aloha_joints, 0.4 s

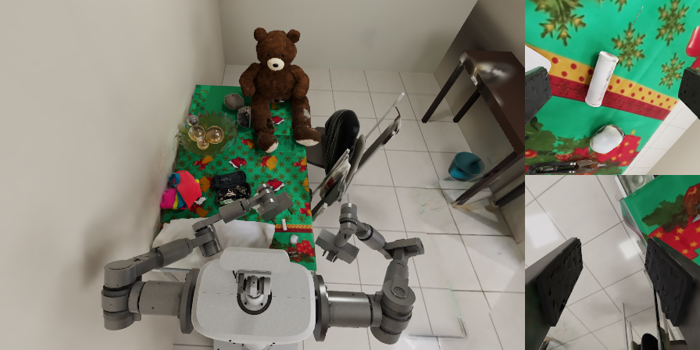R joints 152 -61 -128 -123 86 133 -69, 277 -319 147, 1 0 -100, 50 87 0, 44. L joints -129 -116 150 -62 -27 83 -95, 499 -109 68, 6 -33 -94, 48 -82 31, 93. Camera -150 -16 1395, 57 2 -82, 5 -100 2
[-2.254, -2.020, 2.617, -1.076, -0.479, 1.444, -1.661, 0.99, 2.655, -1.066, -2.238, -2.139, 1.503, 2.326, -1.205, 0.46]

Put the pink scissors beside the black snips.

[-2.275, -2.021, 2.609, -1.115, -0.489, 1.484, -1.906, 1.00, 2.658, -1.068, -2.237, -2.139, 1.501, 2.324, -1.207, 0.47]
